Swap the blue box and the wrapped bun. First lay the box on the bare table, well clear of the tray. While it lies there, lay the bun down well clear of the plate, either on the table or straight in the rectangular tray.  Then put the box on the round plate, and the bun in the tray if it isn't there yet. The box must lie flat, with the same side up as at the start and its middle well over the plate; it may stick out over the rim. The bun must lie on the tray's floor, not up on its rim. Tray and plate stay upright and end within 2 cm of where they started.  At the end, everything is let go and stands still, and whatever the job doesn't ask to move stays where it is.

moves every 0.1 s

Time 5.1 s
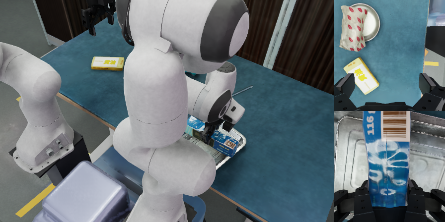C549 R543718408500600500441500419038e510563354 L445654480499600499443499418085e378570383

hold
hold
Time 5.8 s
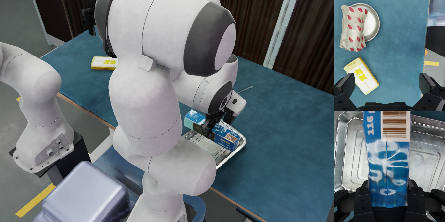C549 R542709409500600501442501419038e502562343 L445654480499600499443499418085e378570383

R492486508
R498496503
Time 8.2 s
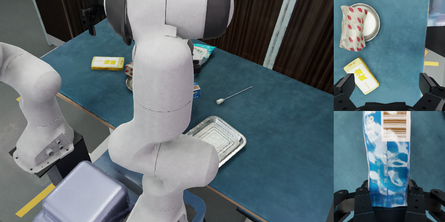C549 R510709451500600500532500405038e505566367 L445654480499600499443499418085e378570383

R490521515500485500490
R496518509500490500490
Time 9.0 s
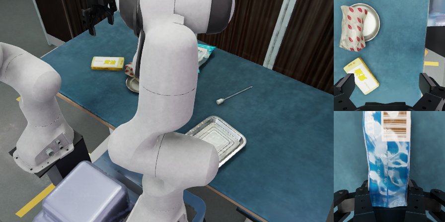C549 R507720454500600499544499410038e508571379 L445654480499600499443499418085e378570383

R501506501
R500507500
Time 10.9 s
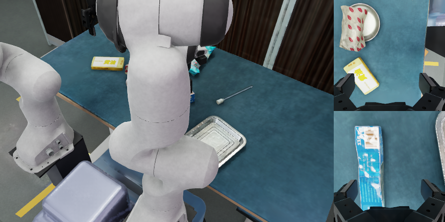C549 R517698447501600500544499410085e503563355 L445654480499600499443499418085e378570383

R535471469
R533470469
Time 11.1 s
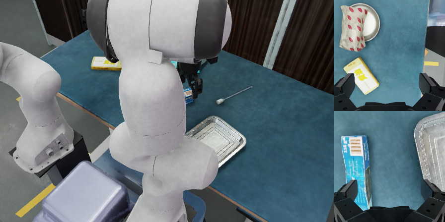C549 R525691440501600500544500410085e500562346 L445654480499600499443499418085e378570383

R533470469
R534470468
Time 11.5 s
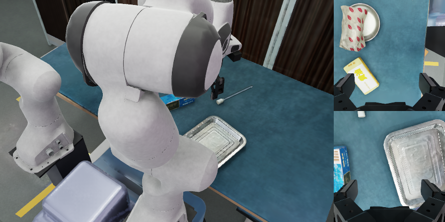C549 R539678428500600500544500410085e496563330 L445654480499600499443499418085e378570383

R535471469
R535471469
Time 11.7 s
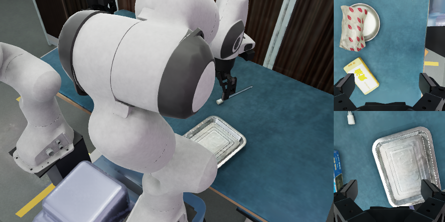C549 R547672421500600500544500410085e493564324 L445654480499600499443499418085e378570383

R535470469
R534470470
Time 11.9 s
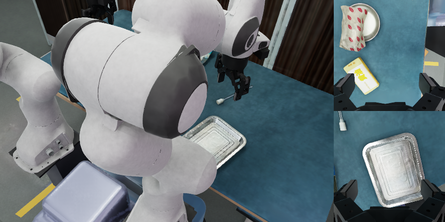C549 R554666415500600500544500410085e491566319 L445654480499600499443499418085e378570383

R534470470
R535469470
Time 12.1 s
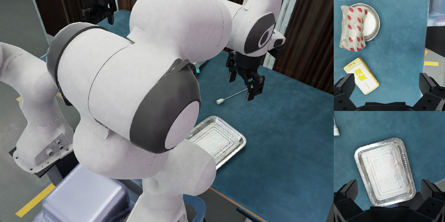C549 R561659409500600500544500410085e490567317 L445654480499600499443499418085e378570383

R535469469
R535470469
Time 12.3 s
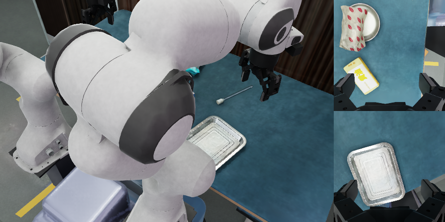C549 R569653402500600500544500410085e489567315 L445654480499600499443499418085e378570383

R534470470
R535470470
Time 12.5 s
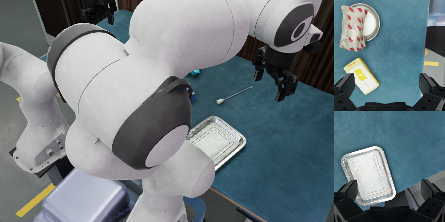C549 R576646396500600500544500410085e488567314 L445654480499600499443499418085e378570383

R535470470
R535470471
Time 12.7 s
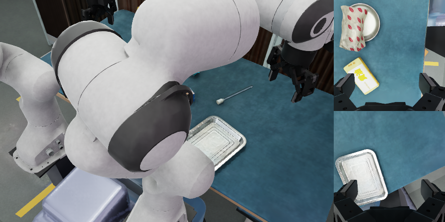C549 R584640389500600500544500410085e489567315 L445654480499600499443499418085e378570383

R535471471
R529476477
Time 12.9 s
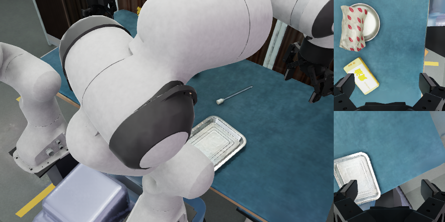C549 R591634383500600500544500410085e491567316 L445654480499600499443499418085e378570383

R523481481
R510492492
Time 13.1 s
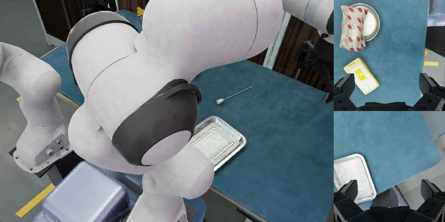C549 R595630380500600500544500410085e492566317 L445654480499600499443499418085e378570383

R503498498
R499501502
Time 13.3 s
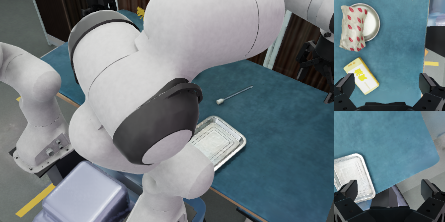C549 R595630380500600500544500410085e492566317 L445654480499600499443499418085e378570383

hold
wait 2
L507510503
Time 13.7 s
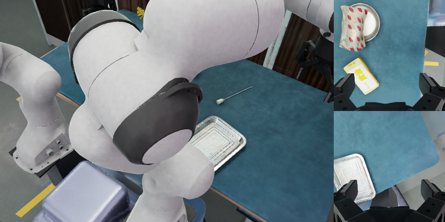C549 R595630380500600500544500410085e492566317 L445654480499600499443499418085e379570383

L513520506500501500500
L519530509500502500500
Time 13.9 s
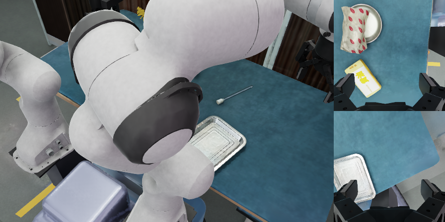C549 R595630380500600500544500410085e492566317 L448659482499600499442499418085e381568387

L520530509
L519528509500502499500
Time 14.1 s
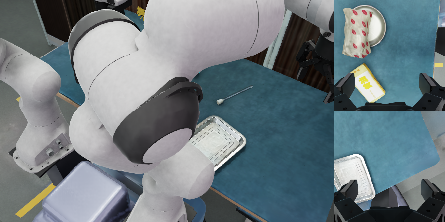C549 R595630380500600500544500410085e492566317 L451666484499600499441499419085e385566392

L519528508
L520529509500502500500
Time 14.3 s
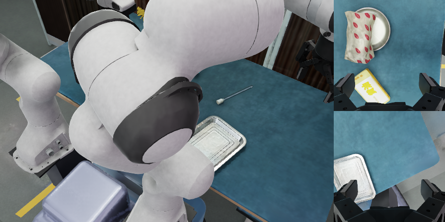C549 R595630380500600500544500410085e492566317 L455672485499600499440499420085e388564397

L520528509500502500500
L520527509500502500500
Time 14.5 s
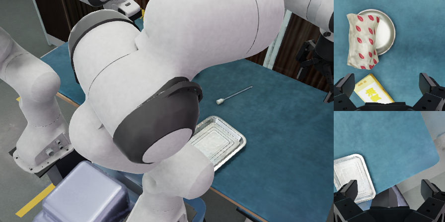C549 R595630380500600500544500410085e492566317 L459678487499600499439499421085e393562403

L519527510500502499500
L520528509
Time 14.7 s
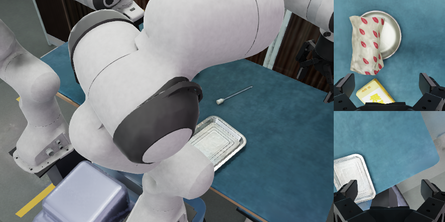C549 R595630380500600500544500410085e492566317 L463683489499600499438499422085e398562409

L520529509500502500500
L519527509
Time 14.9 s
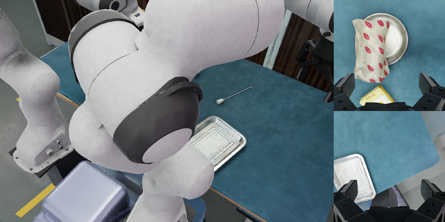C549 R595630380500600500544500410085e492566317 L467689491499600499437499423085e403562415

L517524509500502500500
L512516506
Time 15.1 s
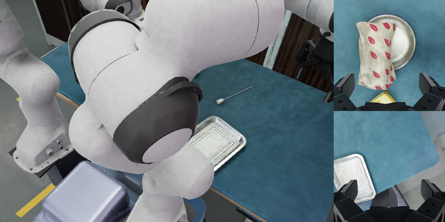C549 R595630380500600500544500410085e492566317 L470694492499600499436499423085e407563420

L509513504
L509511504
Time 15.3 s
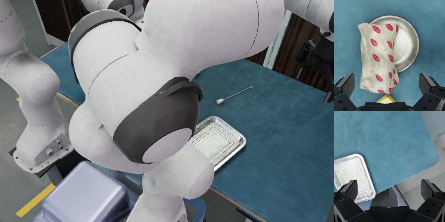C549 R595630380500600500544500410085e492566317 L471696493500600499435499424085e409563423

L509512504501501500500
L507510504
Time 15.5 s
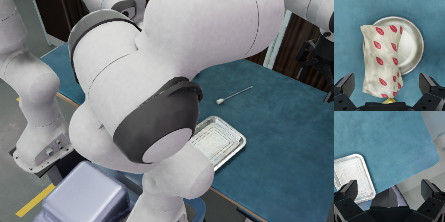C549 R595630380500600500544500410085e492566317 L473699494500600500435500424085e411564425

L505507502
L504505502
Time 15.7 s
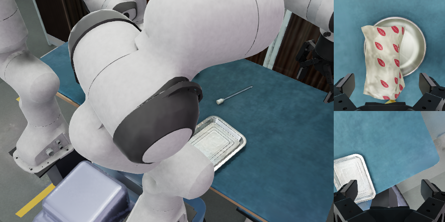C549 R595630380500600500544500410085e492566317 L474700494500600500435500424085e412564426

L504505502
L505506502
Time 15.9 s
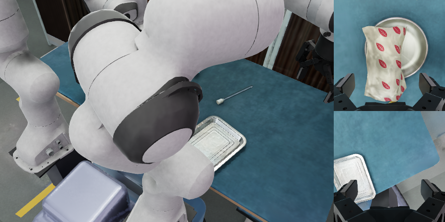C549 R595630380500600500544500410085e492566317 L474701494500600500435500424085e413565427

L505507502500501500500
L505506502
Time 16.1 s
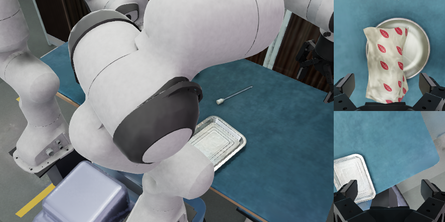C549 R595630380500600500544500410085e492566317 L475702495500600500434500425085e414565428

L503503502
hold
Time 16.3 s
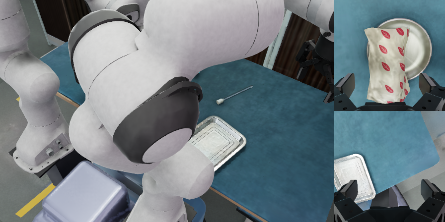C549 R595630380500600500544500410085e492566317 L476703495500600500434500425085e415565429

hold
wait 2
L500512499
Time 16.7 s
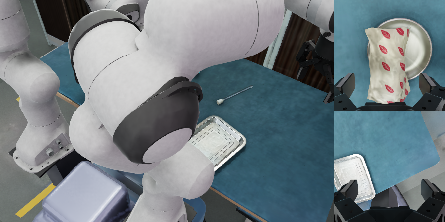C549 R595630380500600500544500410085e492566317 L475703495500600500434500425085e415565430

L500523499
L500530500
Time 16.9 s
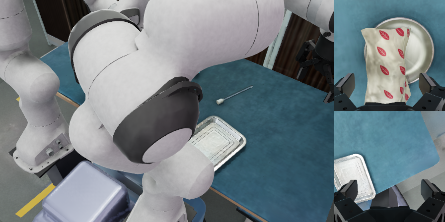C549 R595630380500600500544500410085e492566317 L475709495499600500434499425085e417567433

L500526501500499499500
L500517501
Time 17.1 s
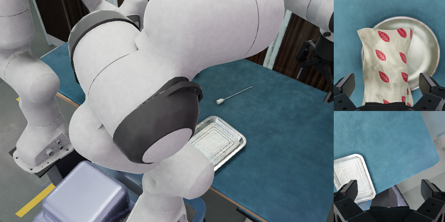C549 R595630380500600500544500410085e492566317 L475714495500600499435499424085e420568436

L500514501
L501513500
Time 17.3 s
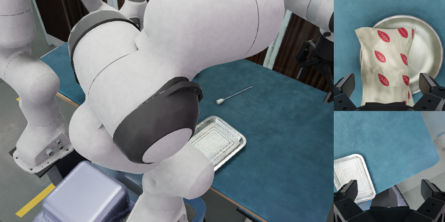C549 R595630380500600500544500410085e492566317 L475716495500600499435499424085e421569438

L501512500
L501509501
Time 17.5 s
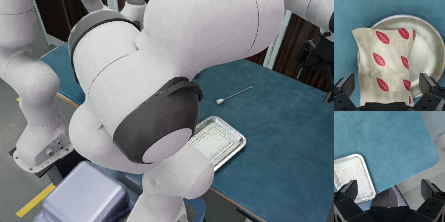C549 R595630380500600500544500410085e492566317 L475719495500600499435500424085e423570439

L501507501
L500504501
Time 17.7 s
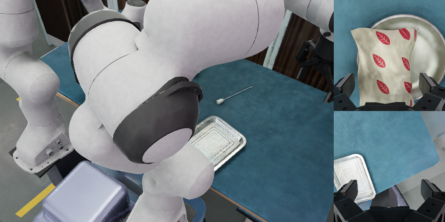C549 R595630380500600500544500410085e492566317 L475720495500600499435500424085e423571440

L500505501
L500506501
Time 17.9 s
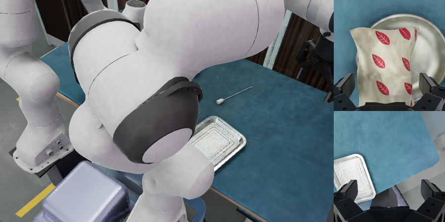C549 R595630380500600500544500410085e492566317 L475721495500600499435500424085e424571441

L501508501
L501505501501499500460
